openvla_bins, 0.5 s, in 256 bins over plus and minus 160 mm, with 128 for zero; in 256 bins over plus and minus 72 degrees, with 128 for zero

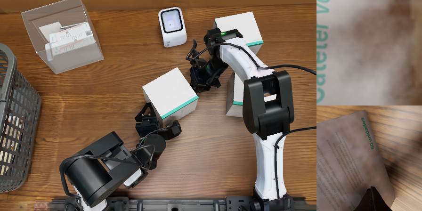R 113 -47 927, -48 55 68, 84 8 53, 0. L -24 22 893, 4 -79 61, 22 60 77, 62. Camera 915, -4 -33 -94

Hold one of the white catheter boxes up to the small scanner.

120 118 100 131 125 129 0 133 117 99 129 129 128 155
